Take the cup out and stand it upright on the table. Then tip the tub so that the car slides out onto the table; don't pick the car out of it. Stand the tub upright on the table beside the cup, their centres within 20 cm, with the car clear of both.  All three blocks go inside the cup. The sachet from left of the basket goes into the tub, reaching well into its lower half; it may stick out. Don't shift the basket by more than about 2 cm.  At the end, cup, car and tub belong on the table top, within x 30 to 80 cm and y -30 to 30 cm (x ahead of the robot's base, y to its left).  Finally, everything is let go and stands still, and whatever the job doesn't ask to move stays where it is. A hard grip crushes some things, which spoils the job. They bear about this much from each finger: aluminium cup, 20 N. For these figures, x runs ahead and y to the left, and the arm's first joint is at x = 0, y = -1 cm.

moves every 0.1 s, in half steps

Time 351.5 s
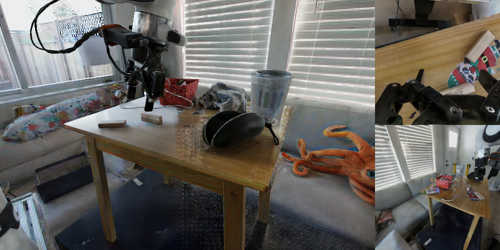C522 R463542385474596496434485573088e397437312

R523488503501498498470
R545476505501494496470
R590454513503488493472
R626438514502484490482
R654426515502480490492
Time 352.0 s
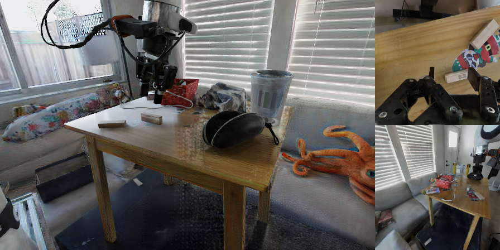C522 R474535388479598498429486569058e400437314

R666420515499478491500
R672418518499478493500
R676418519499478493500
R675422521499478493500
R675426521497476492500
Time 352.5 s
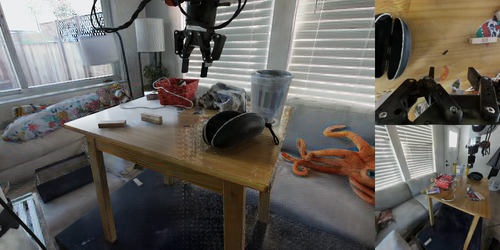C522 R504520391487599499420490559058e414438325

R670432521497478490500
R666438522497478490500
R660446520497478492500
R657452518499478493500
R650462518499480493500
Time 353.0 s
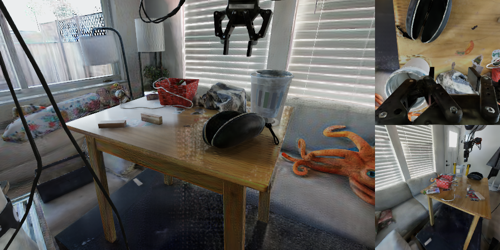C522 R532510394495600499413496548058e431444336

R645470520499482493500
R629478522500484494500
R616484523502484494500
R589488519501488496500
R568490514503490499500
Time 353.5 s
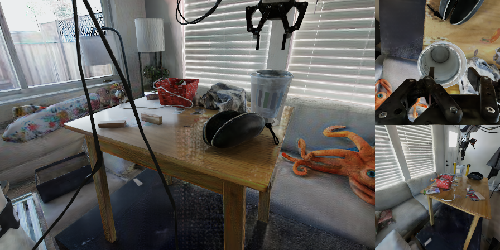C522 R552507397500600499409501541058e446454344

R543492511502492501500
R525490508
R513490505
R505490504
R502492501
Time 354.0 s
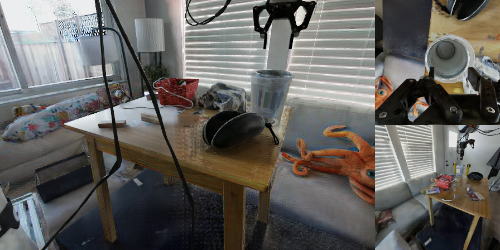C522 R556507398501600499408501538058e451459347

R500494500
R501496498
hold
hold
hold
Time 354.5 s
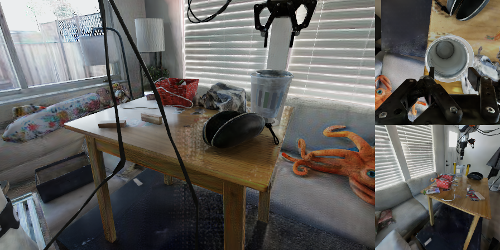C522 R557506398500600500407500538058e451459347

hold
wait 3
R500516500504502501500
R499532497506502502500
R500558496509502504500
R502580494511500504500
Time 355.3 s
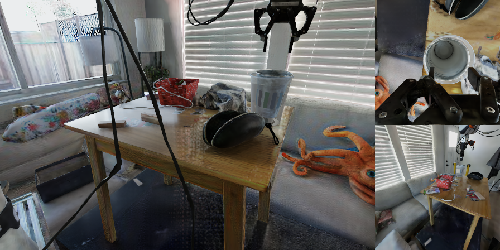C522 R557511398497600502408497538058e452459346

R500590496508500501500
R494592498
R488580502
R485566505
R483548506
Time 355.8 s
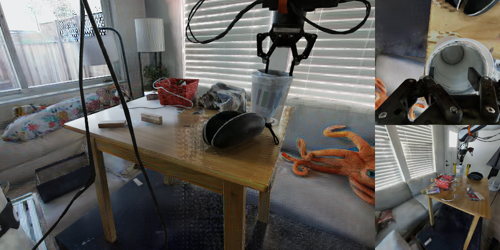C522 R559523397497600505408496539058e452459346

R476552505
R474552505
R474552505
R474552505
R474552505
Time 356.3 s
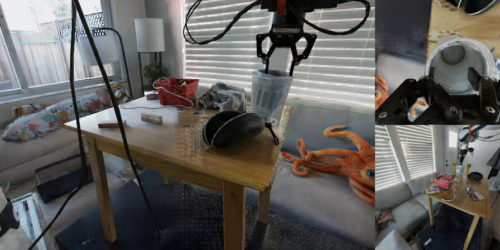C522 R559524397499600506408497539058e450458345

R476552505
R476552505
R476552505
R476552505
R476552505
R476552505
R476552505
R476552505
R476552505
R500500500500500500500
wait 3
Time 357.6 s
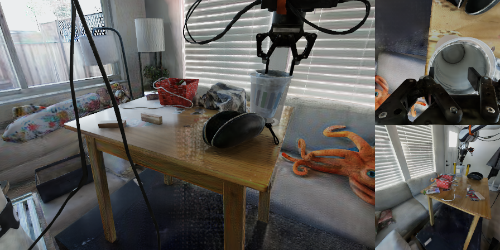C522 R559523397499600506408497539058e450458345

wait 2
R496490500
R494476500
R486470503
R479466504
R480474503
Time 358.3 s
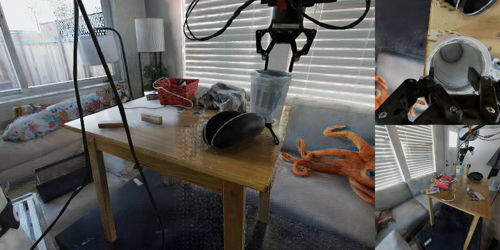C522 R558521398499600506408497538058e450457345

R482480501
R486486498
R486488497
R486490497
R486490497
R488490497
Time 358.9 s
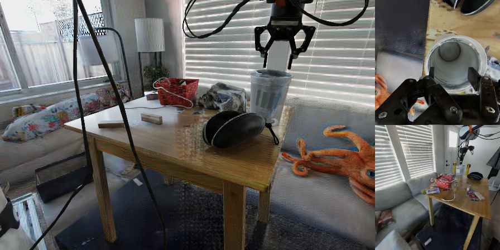C522 R558519398499600506407497538058e449457345

R488494497
R491498496
R493502495
R497504497
R501504498
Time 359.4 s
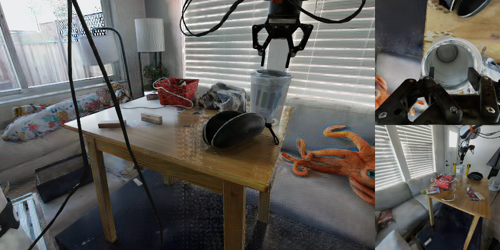C522 R556518398498600506408496539058e448456344

R504502501
R506502502
R506500502
R506500502
R506500502
R506500502
R506500502
R504500501
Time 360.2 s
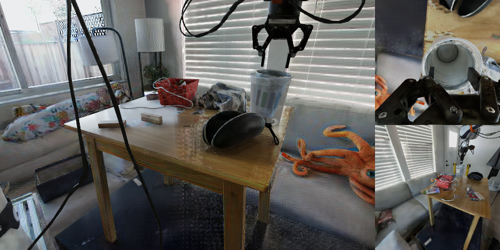C522 R556519398499600506408497539058e448455344

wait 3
R502506501502500505500
R502508501504498510500
R502510501506498513500
R502512501508498516500
R503508503507498514500
R504504506506496511500
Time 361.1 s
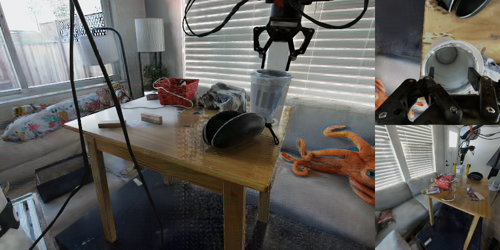C522 R556520397495600507409493540058e450457344

R503500508505494509500
R501498509505494509500
R501498509506494507500
R504498506505496504500
R507496503
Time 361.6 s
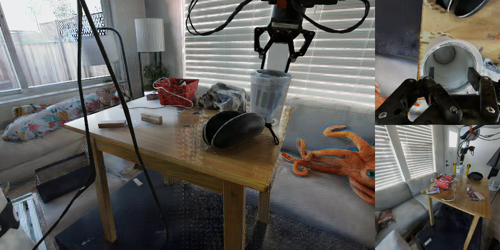C522 R556521397492599509408489538058e452458344

R506494502
R501494503
R499496502
hold
hold
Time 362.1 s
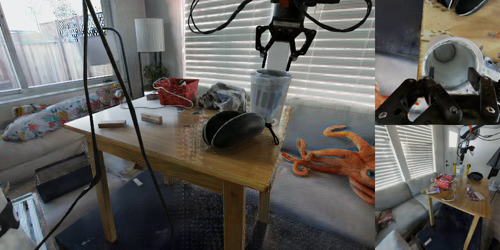C522 R557520398492599510408489537058e452459344

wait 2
R496520500
R493538501
R492550503
R496556505
R498550506
R498544506
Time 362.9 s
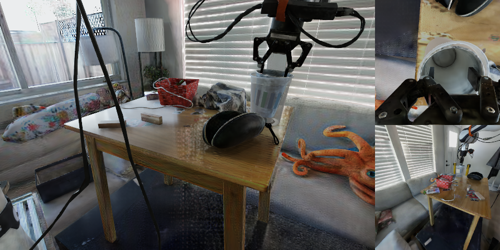C522 R555528398490599509408487538058e452459345

R500528504
R500516504
R502512501
R502512501
R502510501
R500510500
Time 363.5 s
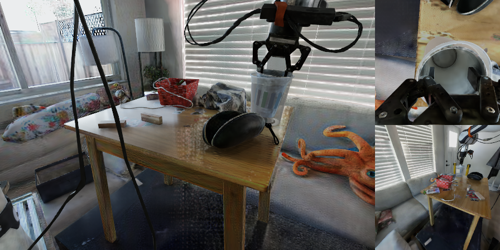C522 R556529399491599509408488538057e452459345

R498510499
R496510499
R497508497
R497508497
R497508497
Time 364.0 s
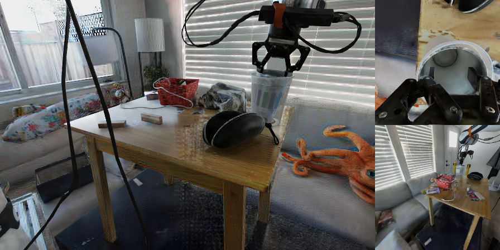C522 R556530399493599510408489538057e451458344

R497508497
R497506497
R497506497
R497506497
R497506497
R497506497
R497506497
R497506497
R496488499490500498500
R496468500486500492500
R495444502481500488500
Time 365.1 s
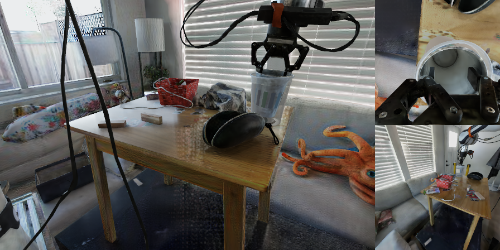C522 R555529399494600508407492537057e450457345

R496420500482502486500
R497380497486504488500
R499350491491506490500
R499340487494506493500
R500342485496508494500
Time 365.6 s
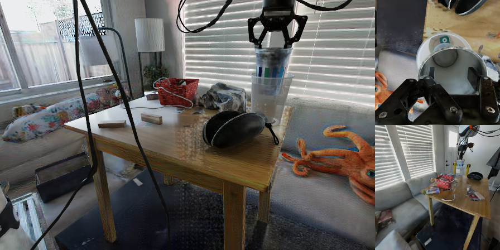C522 R554511401501600503407500536057e447455345

R501376487495508496500
R503408488494506498500
R504444491494506500500
R506468490494506500500
R510480491493506501500
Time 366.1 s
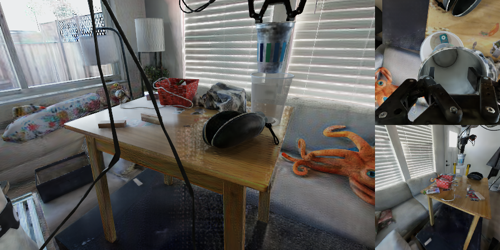C522 R553499400503600504407502536057e447455345

R510486491493506501500
R508484490495506502500
R508482490496506500500
R509476493496506499500
R510470497
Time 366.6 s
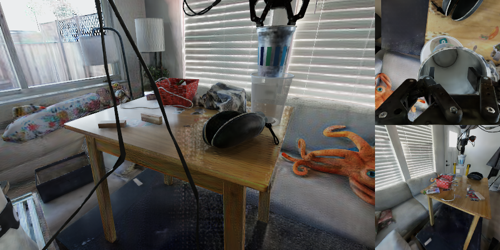C522 R554501399500600500407500538057e449457346

R507466503
R504466506502500494500
R502474505
R501486503
hold
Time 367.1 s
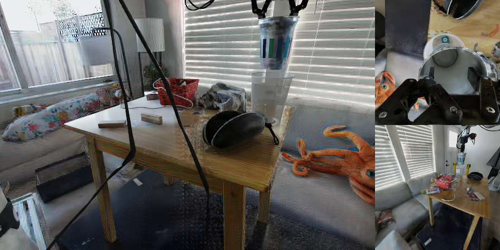C522 R554496399503600501408502538057e450458346

R500504500
R500506500
R498504499
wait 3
R486500503
R474500505
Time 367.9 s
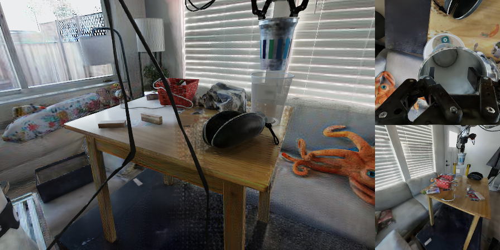C522 R554497399503600501408502538057e449458346

R444500512
R415498518
R375494525
R347494527502500501500
R326500525
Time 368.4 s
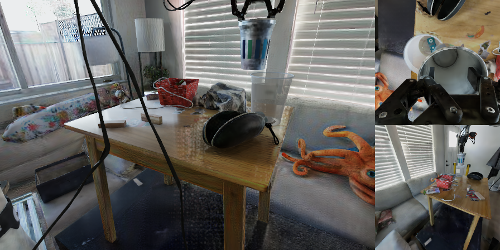C522 R540497405501600500408501538057e439450344

R319510520501500503500
R344536512
R371560504
R413598495
R441626491
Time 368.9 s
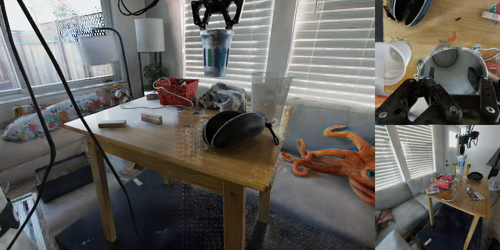C522 R516504409499600499407499537057e424441336

R464650488501502498500
R474660490
R481638493
R485610494
R492570499
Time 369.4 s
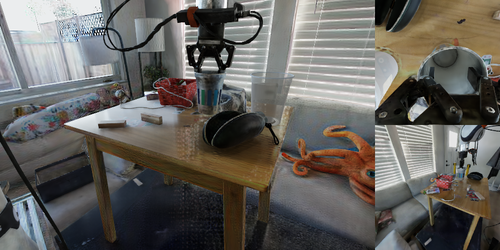C522 R513531408498600498407499538057e422441335

R496544500
R499520504
R500508504
R500504504
R500504504
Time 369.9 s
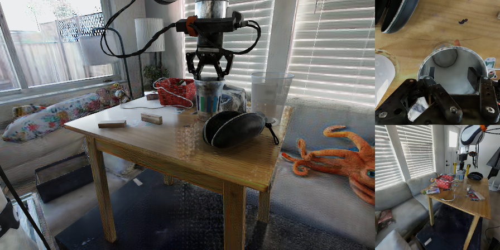C522 R512535407498600499407499538057e422441335

R499504504
R497504503
R496502500
R496502499
R496502499
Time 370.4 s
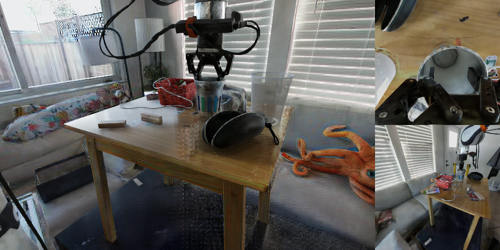C522 R513535408500600500408500538057e422441335

R496502499
R496502499
hold
hold
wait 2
R498502499499500502491
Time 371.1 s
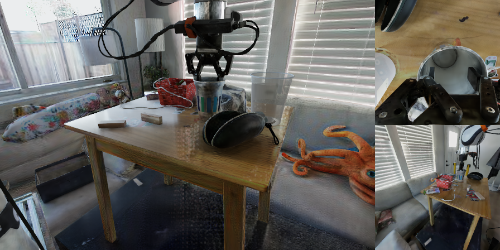C522 R512535408500600500408500538057e422440334

R498502499499500502491
R498500499500500500492
R504494501
R507490503
R507490503
R507490503
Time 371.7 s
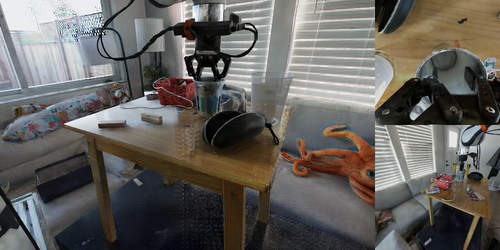C522 R511536408500600500408500538048e421440334

R507490503
R506494502
R504496500
hold
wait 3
R501476498
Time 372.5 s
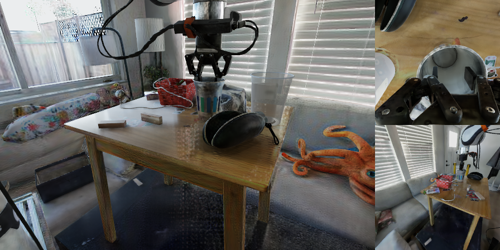C522 R512535408500600500408500538048e421440334

R501450498
R504422495502498501500
R506402490506496502500
R514418482513492501500
R518442477519486501500
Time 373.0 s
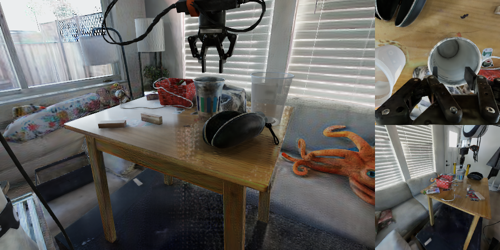C522 R516521408504600504407502538048e419440332

R526470474528480500500
R532486474535476499500
R550498468549470496500
R561502462559466494500
R568502454564464491500
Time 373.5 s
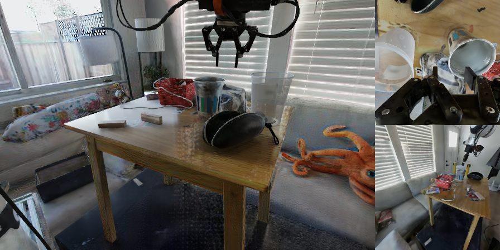C522 R526517402502595531403495523048e419439327

R573500454565464488500
R570500459564464485500
R574502467562466484500
R560508479550470488500
R549510490539474490500
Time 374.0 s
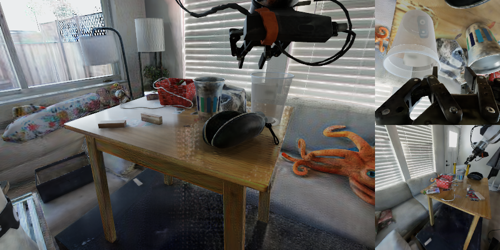C522 R538517391500576565400497503048e424440325

R533504505524480495500
R519498516514486497500
R511496520508490497500
R506494517507492499500
R504494517507492499500
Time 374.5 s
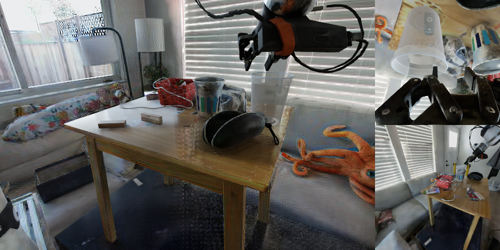C522 R541517391498572569400499498048e428441326

R502496516506492500500
R504500510504494500500
R505502504
R504502500
hold
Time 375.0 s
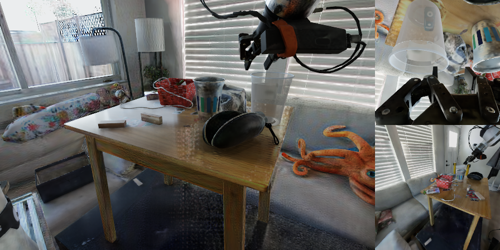C522 R542517393496571571400500495048e429442327

hold
hold
hold
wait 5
R498514516500502500482
R498530532500502500482
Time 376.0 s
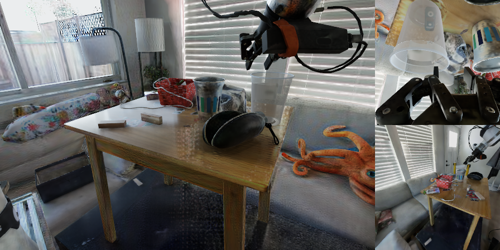C522 R542517393496570571400499495040e430442327

R498546549500502500485
R500560558498502499495
R504560553
R506552543
R507534526
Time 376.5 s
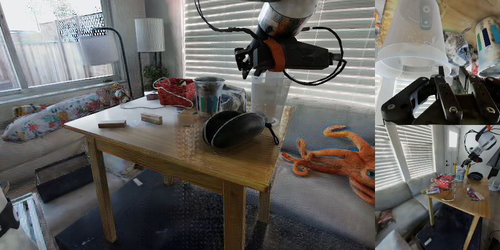C522 R541525402494570571400497494030e433443331

R507520514498502495500
R507510505498504495500
R507506505498504495500
R507506505498504495500
R505506504
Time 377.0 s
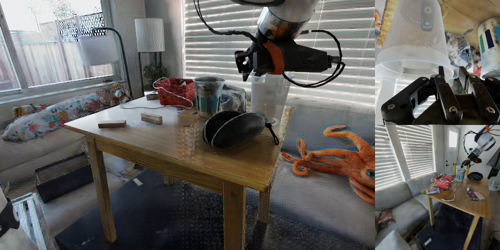C522 R542526402495571571400498495030e433444331

R502506505
R499506504
R497504501
hold
R496498499
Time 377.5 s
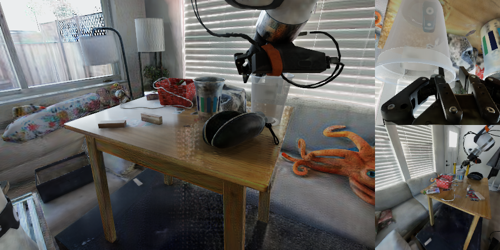C522 R542527403497571570400500496030e433444332

R496496499
R496496499
R496496499
R498496499
hold
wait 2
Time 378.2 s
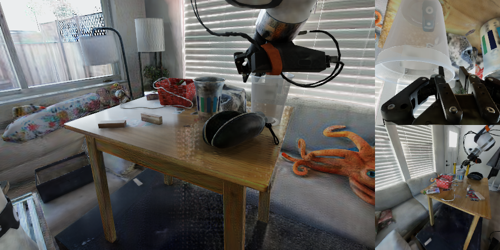C522 R542527403497571570400500496030e433443331

hold
hold
R500500500500500500471
R500500500500500500471
R500500500500500500473
R500500500500500500483
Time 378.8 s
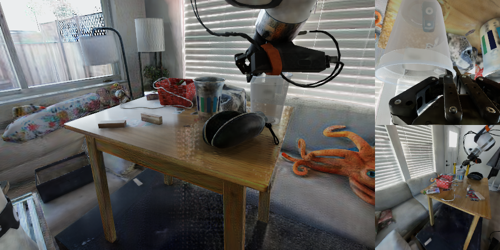C522 R542527403497571570400500496007e432443331

R500500500500500500493
R500500500500500500494
R500500500500500500494
R500500500500500500494
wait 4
R500478500
R500454500
R500422500
R498398499
